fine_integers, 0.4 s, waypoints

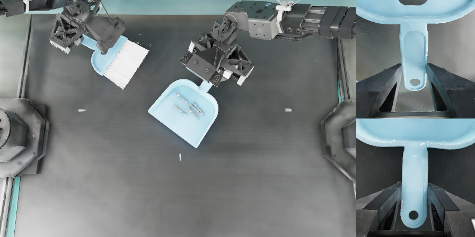R 154 -73 57, -23 16 -96, 60 80 -1, 24. L 260 268 67, 7 17 -98, -88 48 2, 24. Camera -166 -7 806, 27 2 -96, 1 -100 -2
15418,-7288,5671,-9094,-27203,-1154,2389,26045,26839,6735,-15230,25749,1678,2426

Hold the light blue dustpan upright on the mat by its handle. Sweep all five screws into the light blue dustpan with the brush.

14203,-5788,6059,-8123,-27420,-1154,0,25905,27378,6216,-14443,26365,1517,0
